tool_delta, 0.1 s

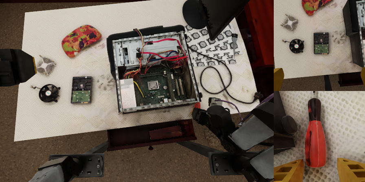R 314 681 65, -6 84 53, 97 17 -17, 37. L -283 274 124, -2 89 45, 100 1 3, 93. Camera 706, 0 97 24, 100 0 0

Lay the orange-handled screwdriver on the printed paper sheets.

R508494509503502500501 L500500500
